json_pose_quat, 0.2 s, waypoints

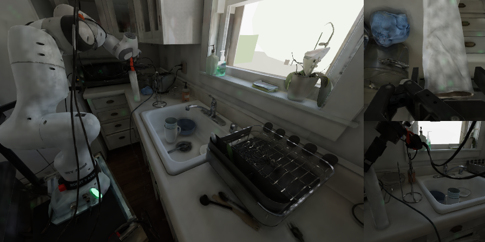R 550 588 255, 16 62 -77, -97 26 1, 76. Camera 64 -526 501, 58 61 -54, 72 -69 0
{"arm": {"position": [0.550, 0.588, 0.255], "rotation": [0.267, -0.571, 0.748, 0.209], "gripper": 0.076}}

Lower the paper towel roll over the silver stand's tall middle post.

{"arm": {"rotation": [0.270, -0.573, 0.744, 0.211], "gripper": 0.065}}
